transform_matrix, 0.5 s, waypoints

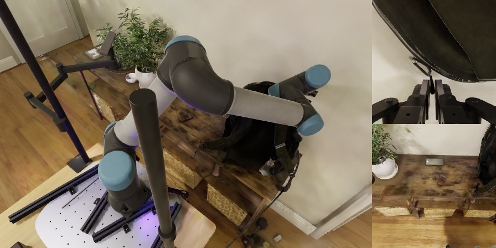R 780 -319 693, 63 19 -76, -13 98 14, 6. Camera -146 -414 1378, 50 41 -76, 63 -78 0
matrix: -0.769 -0.129 0.626 0.780 -0.012 0.982 0.189 -0.319 -0.639 0.138 -0.756 0.693; gripper: 0.006

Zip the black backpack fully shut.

matrix: -0.796 -0.077 0.600 0.779 0.120 0.952 0.281 -0.366 -0.593 0.296 -0.749 0.645; gripper: 0.000
